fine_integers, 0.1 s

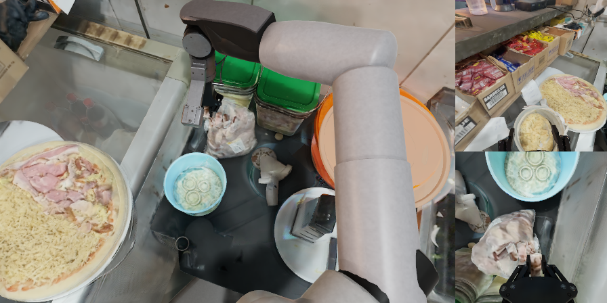R 477 -332 152, -8 8 -99, 81 58 -2, 17. L 365 421 451, 74 -33 -59, -40 -92 1, 70. Camera 123 -92 885, 29 -25 -92, -67 -74 0
47747,-33173,15222,-13880,-26996,-558,1729,36453,42128,45108,25842,-5327,13178,7040

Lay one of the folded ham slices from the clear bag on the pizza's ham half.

47838,-32798,21450,-14010,-27451,-1017,1068,36453,42128,45108,25842,-5327,13178,7040
